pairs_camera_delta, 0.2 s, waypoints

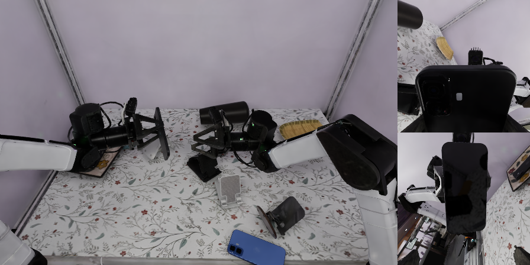R -6 30 682, -100 2 -9, -8 33 94, 93. L -119 -9 687, 94 -18 30, 22 -36 -91, 72. Camera 668, -1 -76 -65

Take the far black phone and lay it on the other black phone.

R: position x=+14 y=+0 z=-2 rotation rx=+5.9 ry=+7.4 rz=-2.4 grip=+1 | L: position x=-29 y=+6 z=+15 rotation rx=-3.5 ry=-4.7 rz=+9.6 grip=-41
